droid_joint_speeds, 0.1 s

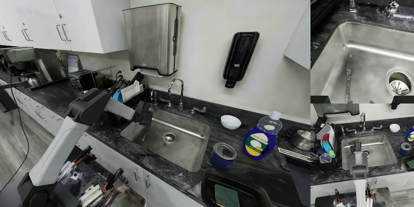R joints -4 141 91 8 -14 -12, 582 -13 155, 74 19 -64, 24 -97 0, 30. Camera 73 -404 721, 72 46 -52, 52 -85 -3

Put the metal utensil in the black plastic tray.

[0.10, 0.32, 0.18, 0.16, 0.10, 0.08, 0.58]
